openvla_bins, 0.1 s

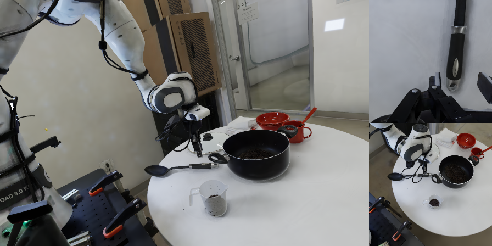R 67 126 794, 25 92 31, 10 -35 93, 54. Camera 474, -24 -92 -32

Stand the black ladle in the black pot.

128 128 128 128 128 128 156
